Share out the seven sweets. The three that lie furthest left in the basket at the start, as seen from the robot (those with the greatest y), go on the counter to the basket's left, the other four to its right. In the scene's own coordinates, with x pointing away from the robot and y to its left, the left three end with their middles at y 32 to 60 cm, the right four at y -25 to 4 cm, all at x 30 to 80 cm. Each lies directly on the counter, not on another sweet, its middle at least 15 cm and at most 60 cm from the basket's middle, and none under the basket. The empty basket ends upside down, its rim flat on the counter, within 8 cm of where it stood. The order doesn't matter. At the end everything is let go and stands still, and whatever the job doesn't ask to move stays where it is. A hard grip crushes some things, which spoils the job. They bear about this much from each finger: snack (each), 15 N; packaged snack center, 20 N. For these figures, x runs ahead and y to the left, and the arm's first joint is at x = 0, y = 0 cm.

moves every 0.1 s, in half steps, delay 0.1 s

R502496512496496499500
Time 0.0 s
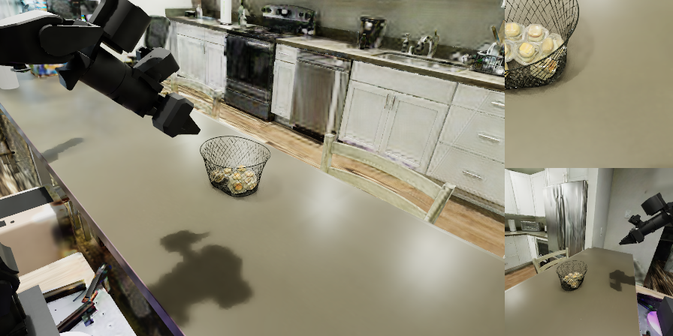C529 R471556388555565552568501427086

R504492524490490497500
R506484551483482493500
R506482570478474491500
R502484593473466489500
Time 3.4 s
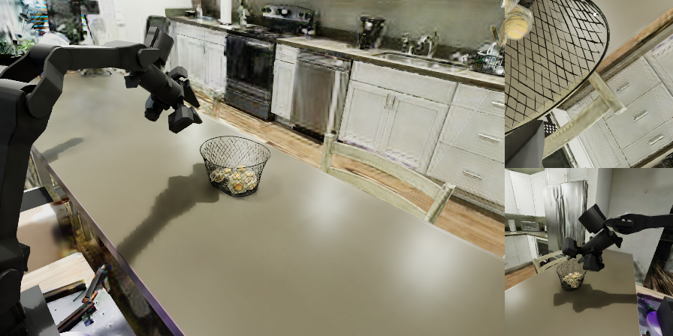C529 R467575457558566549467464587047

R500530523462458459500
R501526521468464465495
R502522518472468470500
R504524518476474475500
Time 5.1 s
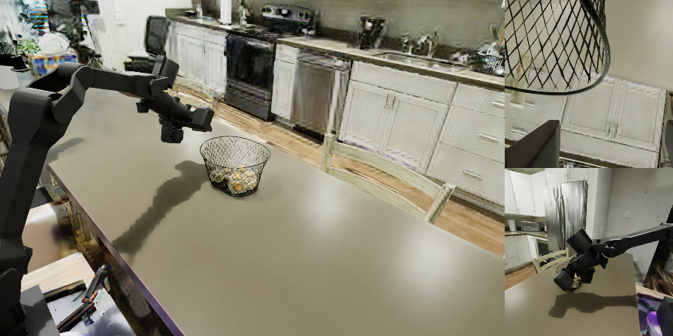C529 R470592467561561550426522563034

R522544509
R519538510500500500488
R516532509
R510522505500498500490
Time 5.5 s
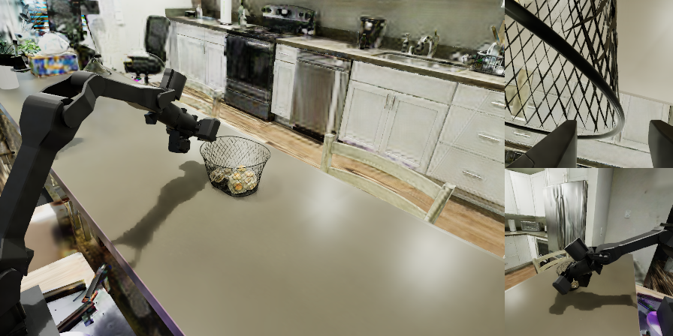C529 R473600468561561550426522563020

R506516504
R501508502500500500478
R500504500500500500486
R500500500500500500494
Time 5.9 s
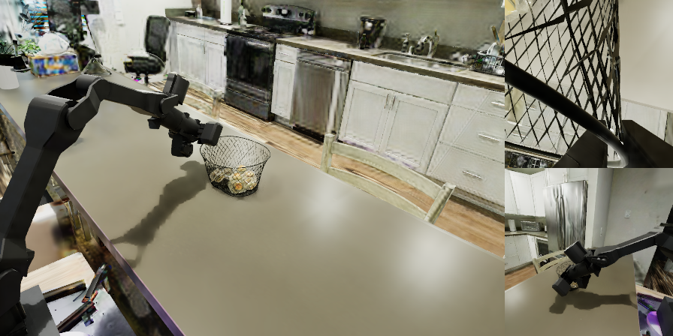C529 R474601468561561550426522563003

hold
hold
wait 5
R501488497
R504474492503502501497
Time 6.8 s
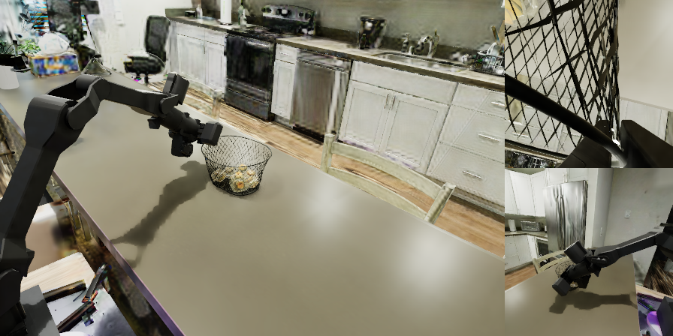C529 R474601468561562550426522563003

R506466487504504501497
R512462481506504500497
R518468468511506502497
R525476457517510505497
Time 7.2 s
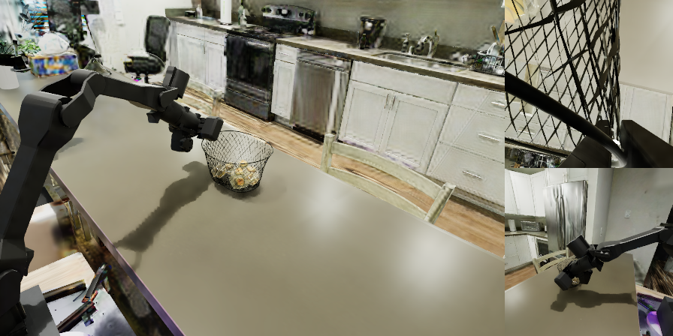C529 R476594464561560551427519565003

R535470438524514506497
R544464422529516509497
R550458410534518511497
R554456402537518514497
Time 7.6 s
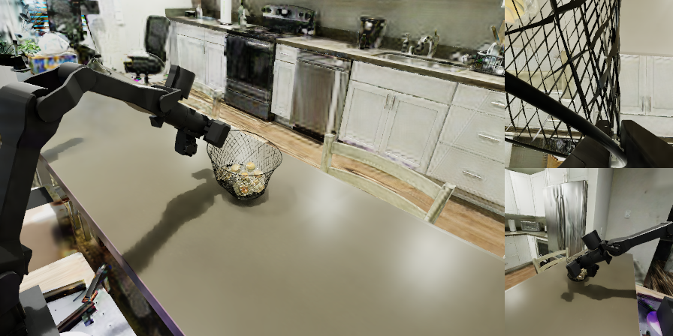C529 R484587450564554555434501575003

R551460405537518514497
R550462410536518512497
R548468415534518513497
R546470415534516513497
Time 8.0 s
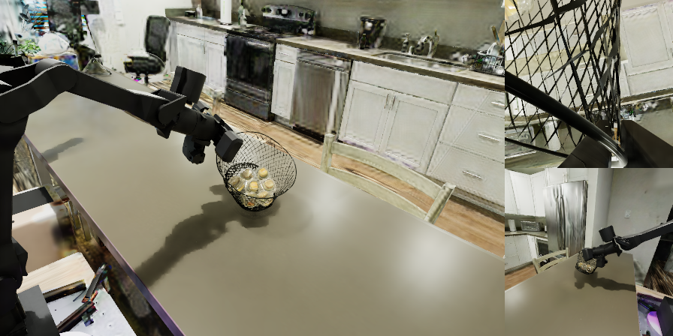C529 R496579429567545559448473581003

R548476415537516514497
R549480412538518516497
R549484412538518516497
R548488415537516514497
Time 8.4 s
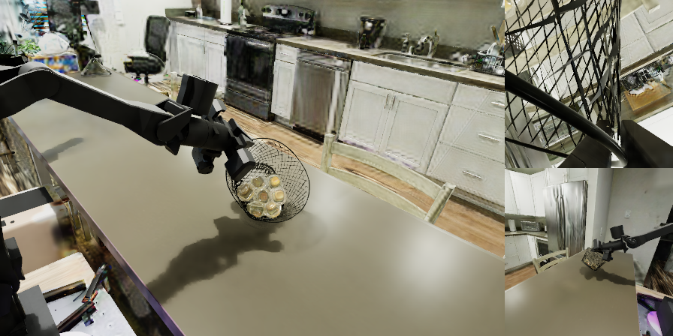C529 R505576414570538560461450577003

R541494426534514513497
R536498434530512513497
R524500455522508507497
R516498469514504503497
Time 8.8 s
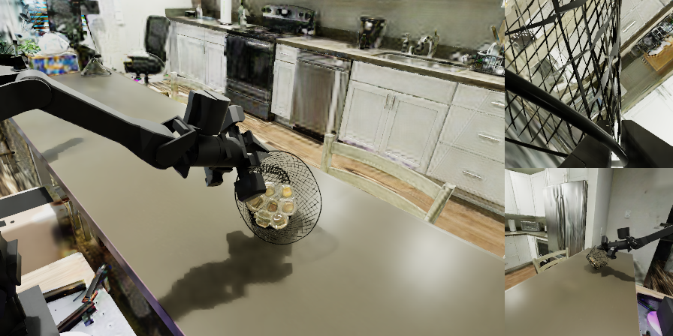C529 R513575400573530561472431567003

R506500487507502502497
hold
hold
hold
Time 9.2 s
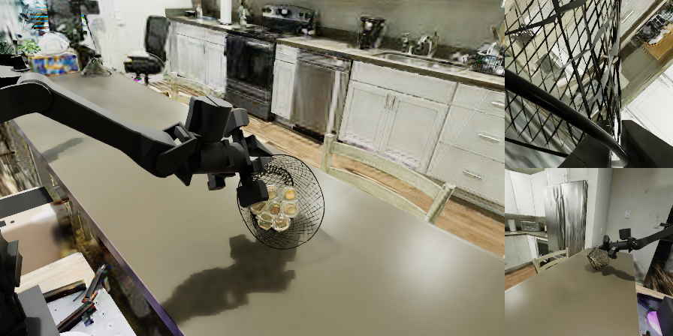C529 R513575399573530562473430566003

hold
R501500497503500501497
R503498497507502502497
R506500494515504505497
R507504491522504509497
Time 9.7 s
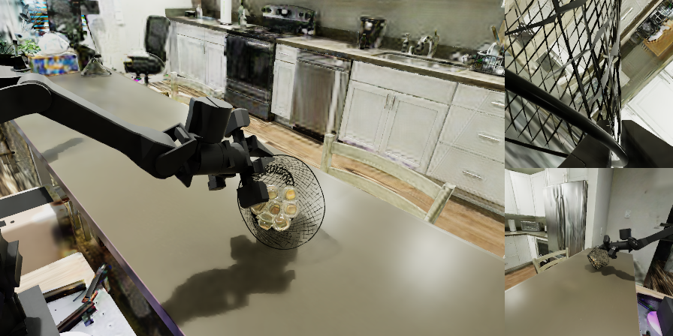C529 R514575398574527562476425562003

R509508488527506511497
R510510488529506511497
R509514490532506512497
R509514490533504514497
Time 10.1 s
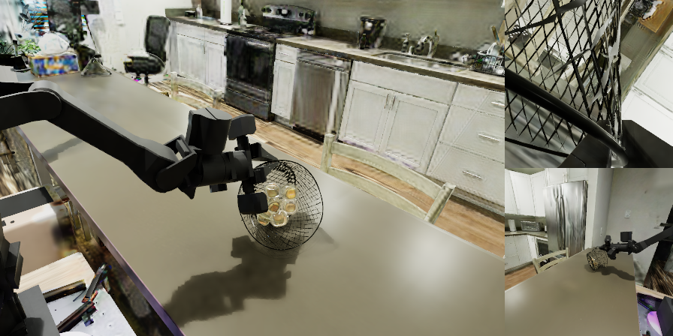C529 R516577395575521563483414548003

R507504489533504514497
R505494492530504513497
R506492494527504511497
R504492494527502511497
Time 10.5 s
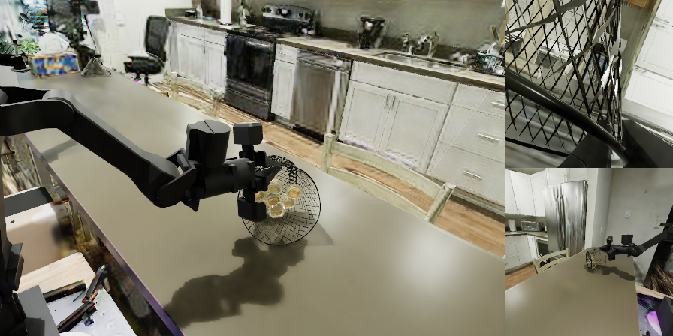C529 R518577393576513564494404527003

R504496494526500512497
R503496497526500512497
R503500497525502510497
R502502495526502512497
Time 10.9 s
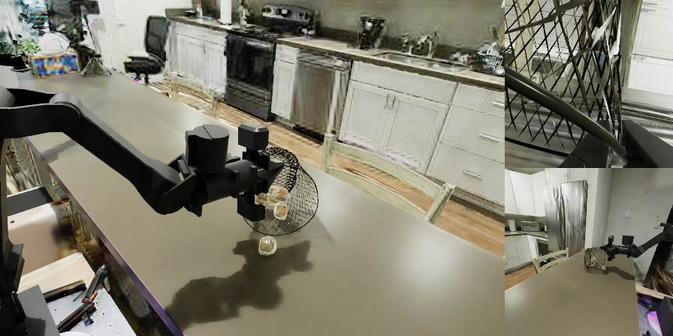C529 R519576392576507565501400510003

R501504497524500513497
R501506497524500513497
R503508501524500515497
R505508507525498516497
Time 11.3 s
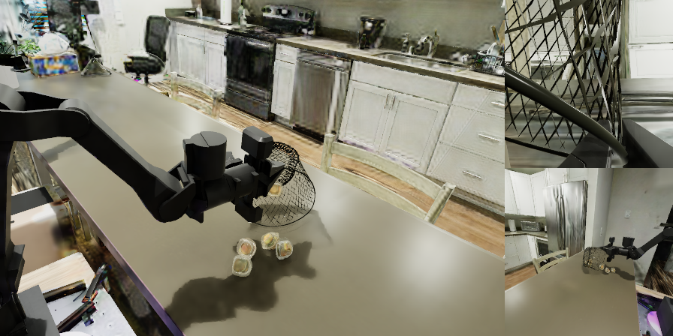C529 R519578391576503565510401493003

R507510512526496518497
R508508516526496518497
R509510518524496519497
R511510517523496517497
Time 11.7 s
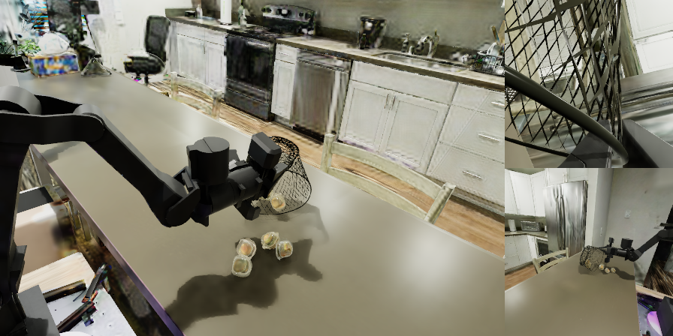C529 R521580394575501567521405478003

R509508514517496513497
R506506511512496509497
R502504506506498504497
hold
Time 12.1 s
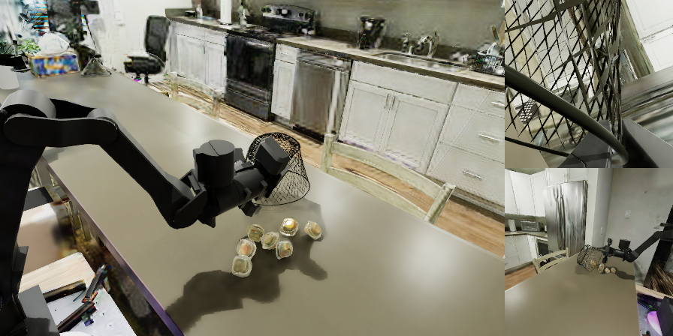C529 R522581396573500568528409470003

hold
hold
hold
hold
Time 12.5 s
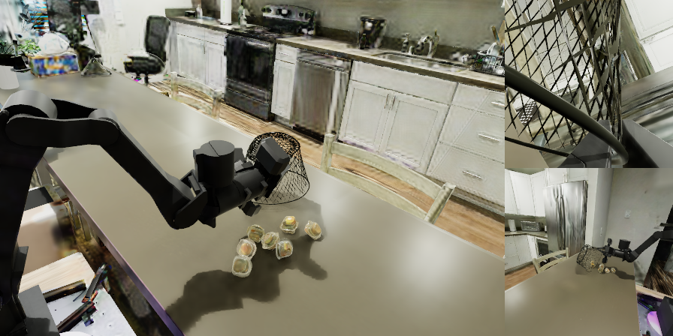C529 R522581396573500568528409470003

hold
R494502530509502507497
R486504560517502517497
R476508592528504524497
R474514603534504528497
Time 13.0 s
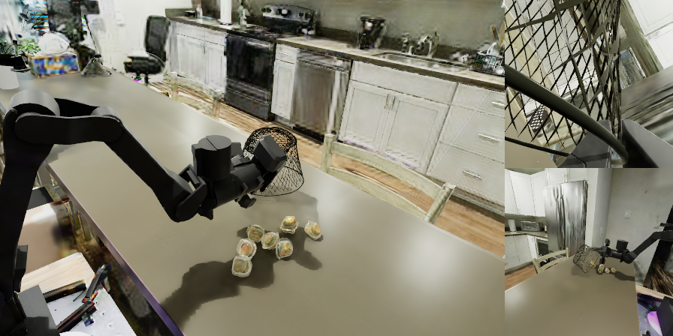C529 R520582406574500567536415461003

R474528599531504527497
R480538586528504524497
R483548576525506521497
R482552574524504519497
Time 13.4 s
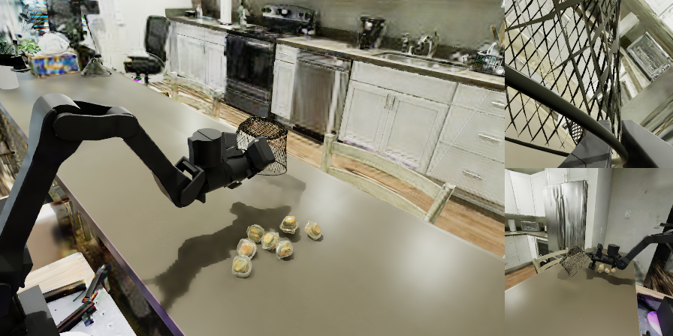C529 R515591424577501564548432444003

R486540556520502514497
R492528541514502510497
R500514517506502504497
R500502506
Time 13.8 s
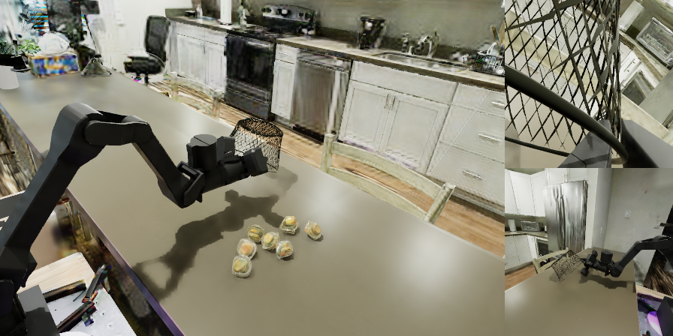C529 R513598433578500563551442437003

hold
hold
hold
R498502501503500503514
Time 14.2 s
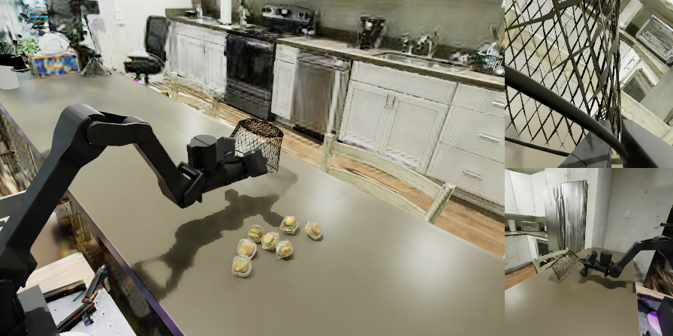C529 R513598433578500563551442437003

R497504499509500507506
R497508497513500512514
R496516495514500516500
R491522493516500522521
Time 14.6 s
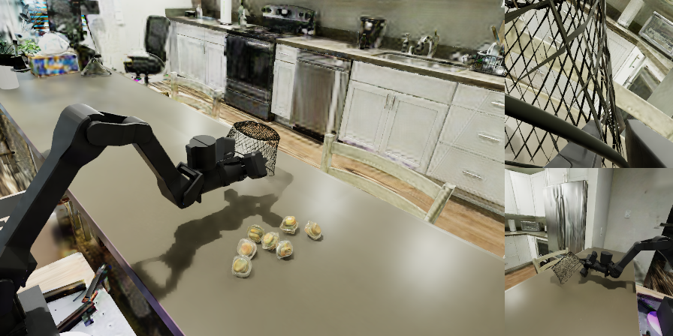C529 R512600433578501563556452432022

R486524490518498525510
R483526489517500530520
R480530486516502532511
R476544487514504538517
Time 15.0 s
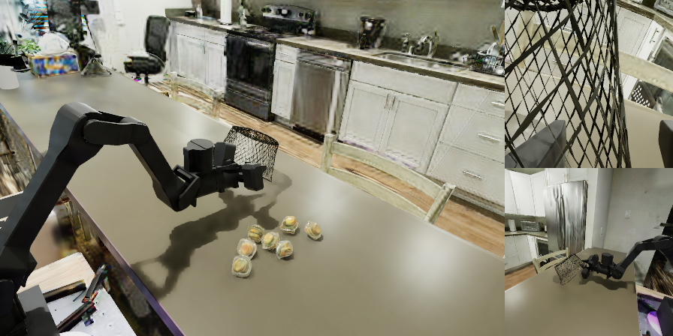C529 R509604431577508563562470427047

R473554491515504541508
R474562492509504542511
R471564491504504541500
R472558493497504537500
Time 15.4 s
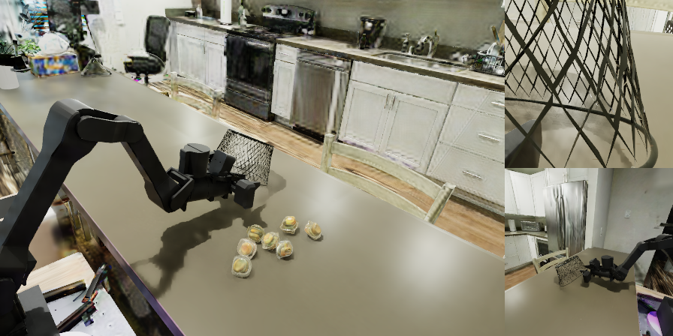C529 R503617429574528561565495424059

R472550493491504533500
R473538491489504527500
R474530488489502523500
R470518481492502513500
